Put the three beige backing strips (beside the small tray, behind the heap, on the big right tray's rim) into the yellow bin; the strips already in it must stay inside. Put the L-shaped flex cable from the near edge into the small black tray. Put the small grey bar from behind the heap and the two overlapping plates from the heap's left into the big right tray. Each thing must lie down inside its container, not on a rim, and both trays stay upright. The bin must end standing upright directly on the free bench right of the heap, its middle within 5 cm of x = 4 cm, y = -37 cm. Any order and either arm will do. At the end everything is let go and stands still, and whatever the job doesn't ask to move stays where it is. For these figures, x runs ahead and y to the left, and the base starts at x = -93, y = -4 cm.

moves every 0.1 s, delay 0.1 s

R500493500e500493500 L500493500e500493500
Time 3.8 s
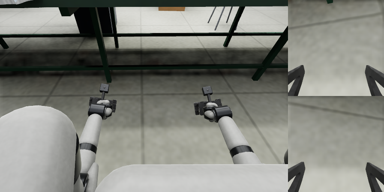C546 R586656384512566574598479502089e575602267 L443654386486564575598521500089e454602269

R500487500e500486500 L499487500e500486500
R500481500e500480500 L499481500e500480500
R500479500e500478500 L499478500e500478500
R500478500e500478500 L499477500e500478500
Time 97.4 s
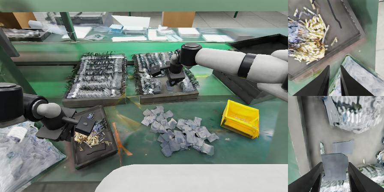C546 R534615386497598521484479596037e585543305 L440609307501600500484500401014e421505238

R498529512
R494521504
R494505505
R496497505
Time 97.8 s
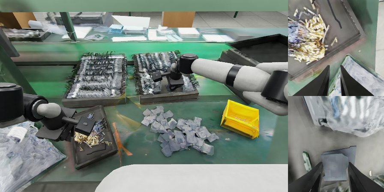C546 R537628392497598522487478597037e579550306 L440609307501600500484500401014e421505238

R497494505
R497495504
R497495504
R498495504
R498496503
R498497502
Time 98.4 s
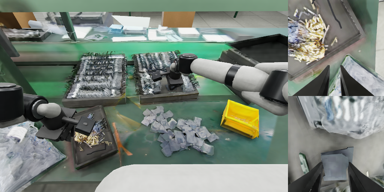C546 R536627392497597523487477596037e579551306 L440609307501600500484500401015e421505238

R498498501
hold
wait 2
R501500501500501500514
R501500500500501500512
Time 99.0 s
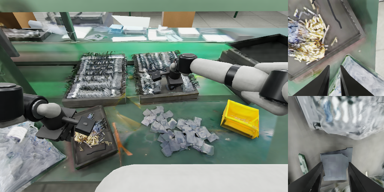C546 R536627393497597523487476596037e579551306 L440609307501600500484500401015e421505238

R499499500500500500510
hold
hold
hold
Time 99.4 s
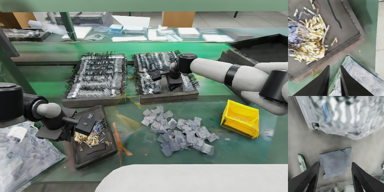C546 R536627393496597524487476596047e579550306 L440609307501600500484500401015e421505238

R502488494
R505477488499500500500
R515468468496499500500
R531469451493500498500
R539478439491500497500
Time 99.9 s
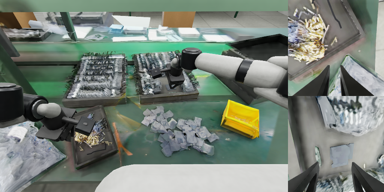C546 R536618385495597522485478596047e587545303 L440609307501600500484500401015e421505238

R540484438490501497500
R538489435490500498500
R536491434490500498500
R534493441492500498500
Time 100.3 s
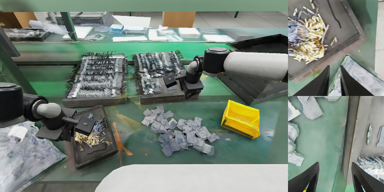C546 R548612360497599510481489598047e603533291 L440609307501600500484500401015e421505238

R531495448493501498500
R522497463495501499500
R515498475496501500500
R507498489
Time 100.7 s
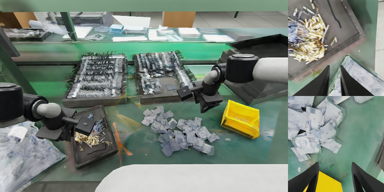C546 R558611343500600502482498598047e611526281 L440609307501600500484500401015e421505238

R502499494
R500499497
R500499497
R500499497
R500499497
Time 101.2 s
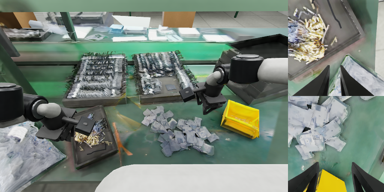C546 R559610341500600501482499598047e612524279 L440609307501600500484500401015e421505238

hold
hold
hold
hold
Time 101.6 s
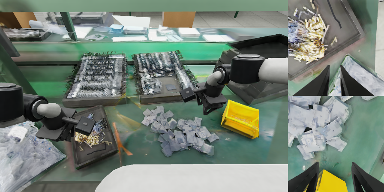C546 R559610340499600501482499598047e612524278 L440609307501600500484500401015e421505238

hold
hold
hold
hold
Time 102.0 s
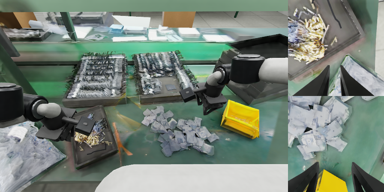C546 R559610340499600501482499598047e612524278 L440609307501600500484500401015e421505238

hold
hold
hold
hold
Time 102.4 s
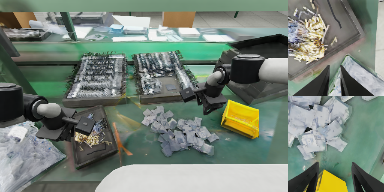C546 R559610340499600501482499598047e612524278 L440609307501600500484500401015e421505238

hold
hold
hold
hold
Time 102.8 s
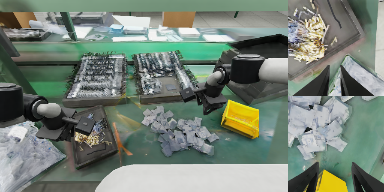C546 R559610340499600501482499598047e612524278 L440609307501600500484500401015e421505238

done
